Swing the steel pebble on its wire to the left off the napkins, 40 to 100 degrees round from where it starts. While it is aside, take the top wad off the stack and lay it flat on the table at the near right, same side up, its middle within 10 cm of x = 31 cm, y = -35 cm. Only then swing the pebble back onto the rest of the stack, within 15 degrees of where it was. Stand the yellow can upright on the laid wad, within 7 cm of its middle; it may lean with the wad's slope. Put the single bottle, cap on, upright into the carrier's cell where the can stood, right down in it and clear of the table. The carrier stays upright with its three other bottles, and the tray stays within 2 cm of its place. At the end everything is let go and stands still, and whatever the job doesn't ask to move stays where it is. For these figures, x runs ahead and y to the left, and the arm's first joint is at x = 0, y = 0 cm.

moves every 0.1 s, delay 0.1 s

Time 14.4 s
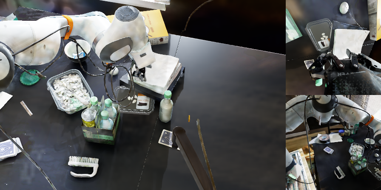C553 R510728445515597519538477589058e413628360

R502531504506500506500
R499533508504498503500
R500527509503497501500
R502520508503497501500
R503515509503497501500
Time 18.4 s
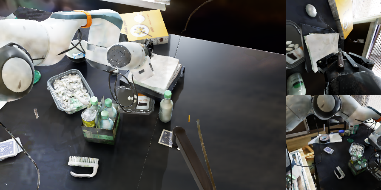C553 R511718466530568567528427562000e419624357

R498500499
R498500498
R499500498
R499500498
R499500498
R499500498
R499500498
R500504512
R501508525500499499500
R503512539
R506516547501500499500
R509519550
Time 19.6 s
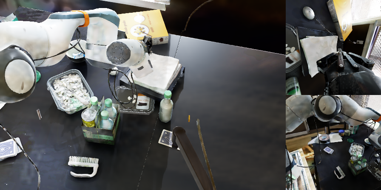C553 R509719472529568568527426562000e420628358

R511521551502500499500
R511522546
R509523541
R505524530
R502525522
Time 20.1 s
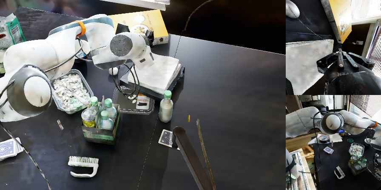C553 R513724485531566568527425561000e424648360

R500525516
R499524513
R498520509
R496518505
R492512498
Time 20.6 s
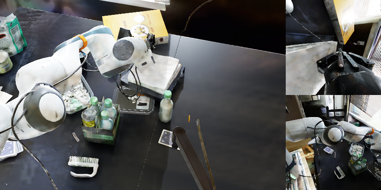C553 R514732488531566569526425560000e430662357

R490507492
R488504486
R486502481
R484501477e488448509
R482502474e490445507
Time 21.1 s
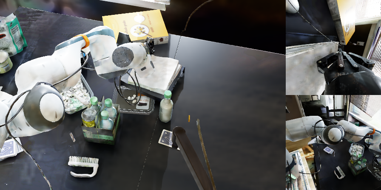C553 R513734486531564570525423559000e428659358

R481502474497499502500
R481502474497498502500
R483502476497498502500
R485502477497499502500
R489491482497499502500
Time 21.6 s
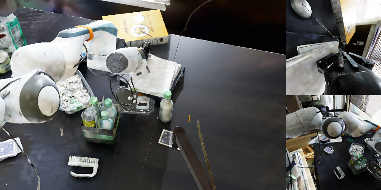C553 R509734480531564570525423559000e426647359

R492481486498499502500
R494471490
R494463493
R493471495
R491482495498499502500
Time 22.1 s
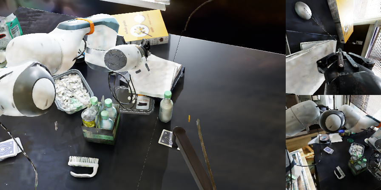C553 R509726478532564570525423559000e425638359

R491493494497499502500
R492500494497499503500
R493501495498499503500
R494500496498499503500
R495498498
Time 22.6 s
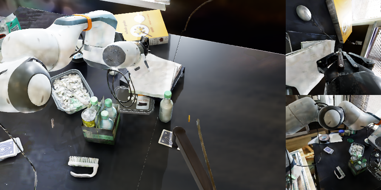C553 R508724476531565569525424560000e424634359

R496497499
R497497500
hold
hold
hold
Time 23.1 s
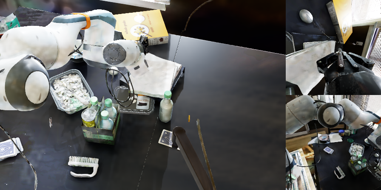C553 R506723476529566569526425561000e424631358

R501502501
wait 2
R502501501
R502501501
R501501501
R501501501
R496498474499493506540
R490496447498485513540
R487491422497478518540
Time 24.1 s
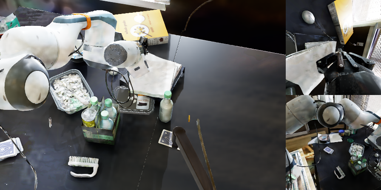C553 R505725474525568569526427563007e425629357

R483481408498475522540
R477479407499476521540
R471484411499477520538
R472503435499483513529
R477521457500489508521
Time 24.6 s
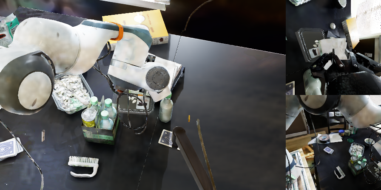C553 R503724445488572568525436573051e435609346

R484536478500494502512
R490545491500496500500
R497537501
R504528507503500498500
R510515514504501498500
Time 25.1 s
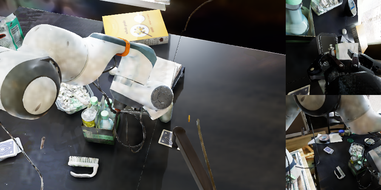C553 R495736435477574564523441577068e438609344

R513507519504501497500
R514502524504501497500
R513500526504502497500
R512501521503502498500
R512503515502503498500
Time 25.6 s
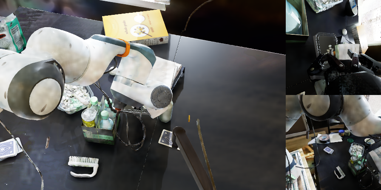C553 R495738439477573565522439576068e439613346

R512503511502503498500
R512503508502503498500
R512503508502503498500
R512502508502503498500
R511503506501503498500
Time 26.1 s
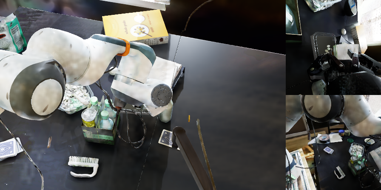C553 R496739441477572565522438576068e439614347

R508502504
R505502502
R503500501
hold
hold
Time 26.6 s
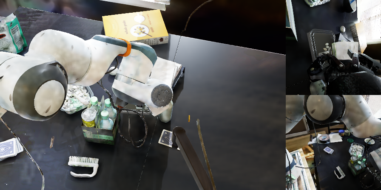C553 R498739443480572566523437575068e439616347

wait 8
R499499500
R499499501
R499499502
R499496502
R499492501
R499489500
R499486499
R498487499
R498490498
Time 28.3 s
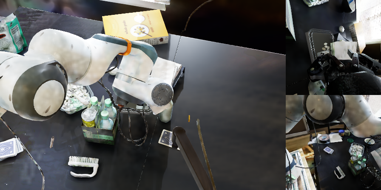C553 R499738444480571567522437574068e439616347

R497493497
R497495496
R497495496
R497494497
R497495496
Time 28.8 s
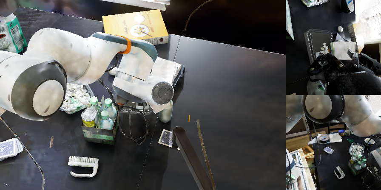C553 R499736444480571568522436574068e439615347

R496496496
R496498496
R496499496
R496500497
R497500498
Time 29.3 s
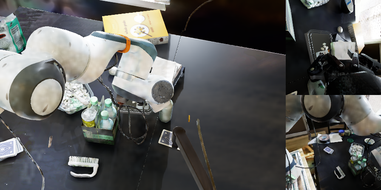C553 R499735444480572567523437574068e439614347

hold
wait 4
R500503500
R500507499
R500507494
R501506490
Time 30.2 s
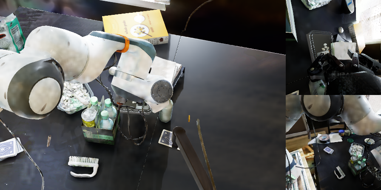C553 R498735443480572566523438575068e438613346

R502501487
R502495485
R501474489
R500456493503499500500
R500449504501499498460
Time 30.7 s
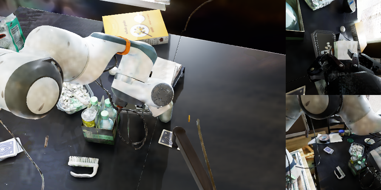C553 R499733439481573565524439575068e437610345

R501449513499500496460
R504468534494503490460
R509487552490506485460
R514503567488508481460
R518513577487508479463
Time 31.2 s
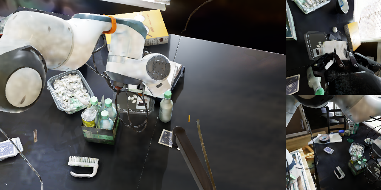C553 R501718447489578562520441578032e432606345

R523522580490507482472
R526528580493505485482
R526533573496503490491
R525536566498501493500
R517540548500499496500
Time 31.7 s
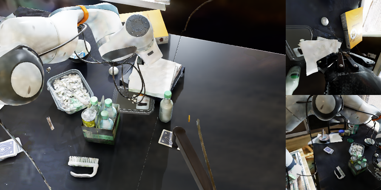C553 R505720471508585551518448584000e426624356

R510542534
R506542521
R504538515
R501529509
R500522504
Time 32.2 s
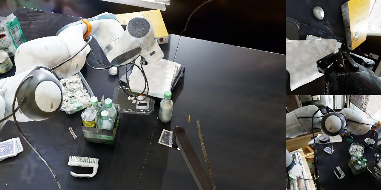C553 R509731479511585551516448584000e431643358

R498516499
R497511495
R495509491
R493507487
R490505485
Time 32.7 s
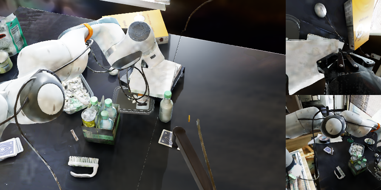C553 R509734477512586550516448584000e431645358

R487504484502498502500
R485503483502498502500
R485503482
R486493487
R488482491
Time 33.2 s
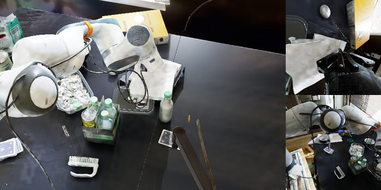C553 R508733472511586550516448584000e429638358

R490473496
R491468498
R492478498
R492491496
R492502495499497501500
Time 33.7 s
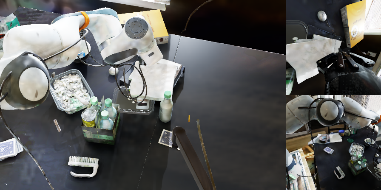C553 R508723472512584552517446583000e426630357

R493507495499497501500
R494507497499497501500
R494506498499496501500
R495504499500497501500
R497502500
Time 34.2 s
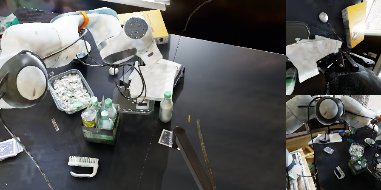C553 R506724471511585551517448584000e426628357

R498500501
R498499502
R498499502
R499499502
hold
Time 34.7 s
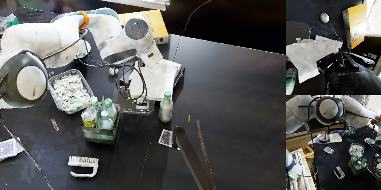C553 R506724471510585552516448584000e426628357

hold
hold
R496497475505496503540
R494495449509493505540
R493491424513491507540
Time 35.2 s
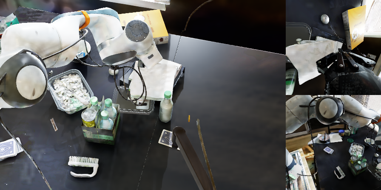C553 R505725469507584554515445583007e427625356

R492485410514490508540
R488483408514489509540
R483484410514489509532
R484500430511492507523
R488516449507495505515
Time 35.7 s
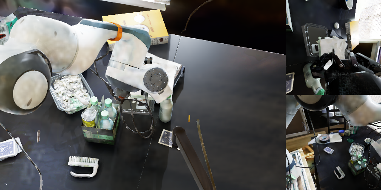C553 R503722438489571570511431572056e435605343

R492535470503497502506
R496548485
R502546494
R508542499
R513532504
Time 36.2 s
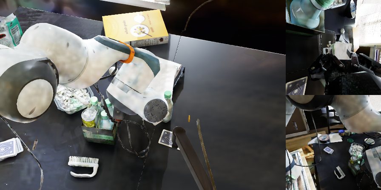C553 R497733430484568571509429570062e439604340

R517524508
R518517513
R518514516
R518512518499503500500
R518512518498504500500
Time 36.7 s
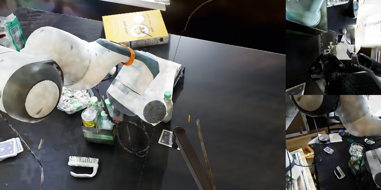C553 R496736434484568572508428569062e440608343

R517513513498504500500
R517515507497504500500
R517515503496504500500
R517515501496504500500
R517514500496504500500
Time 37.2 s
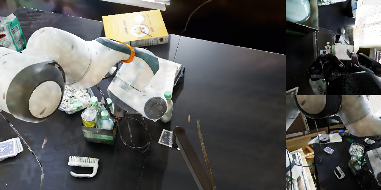C553 R497735438483567573508427568062e440610344

R516514500496504500500
R515513499497504500500
R511510499497502500500
R507506498
R504502499
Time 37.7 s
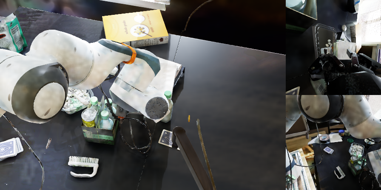C553 R500739438486568572511429570062e441613345

hold
R499498499
R498498499
R498498498
R498498498
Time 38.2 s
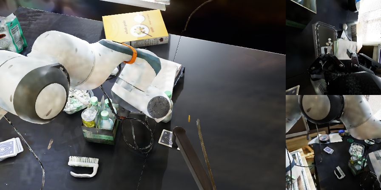C553 R501740438486569571510430570062e441614345

R498498498
R498498499
R498498499
R498498499
R498498499
R496497498500502498500
R494496497500505496500
R494496498500504496500
R492496500501503497500
R494496500
R496497500
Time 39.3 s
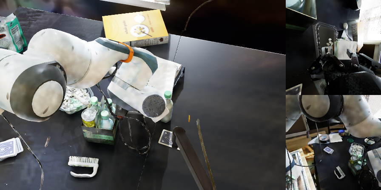C553 R501739438490571570511431571062e440612345

R497497500
R497497500
R497497501
R498498501
R499498501
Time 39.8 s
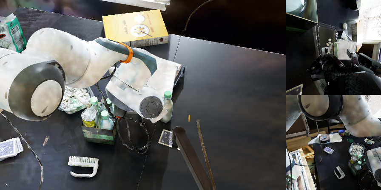C553 R500739438491570571511430570062e439612345

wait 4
R500502501
R500502501
R500502501
R501502501
R501502501
R501502501
R501502501
R501502501
R501502501
R501502501
R501502501
R501502501
R501502501
R501502501
R501502501
R501501501500500500460
R501501502500500500460
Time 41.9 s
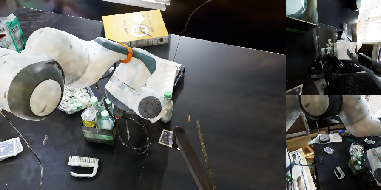C553 R500739438491570571511430570059e439611345

R501500502500500500460
R501500502500500500460
R501500501500500500460
R501500500500500500468
R500501499500500500472
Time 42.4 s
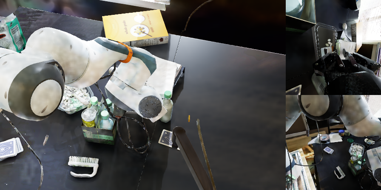C553 R500739438491569572510429570028e439611345

R500502499500500500472
R500502499500500500472
R500502499
R500502499
R500502499
R500502499
R500502499
R500502499
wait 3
R500491500
R500481501
R500472502
R500463503
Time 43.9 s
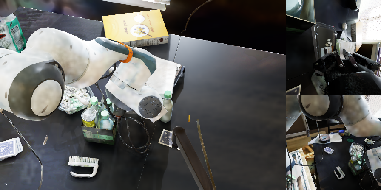C553 R500738439492569572510429570027e439611345

R499456504
R498452504498500501475
R496448504498500502477
R495447504498501502479
R495448503498501502481
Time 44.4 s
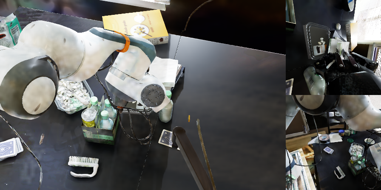C553 R502727443492568573509428569018e437607343

R494449502498501502483
R494461498498501502485
R493473494498501502486
R493483491497500502488
R493488490497500502488
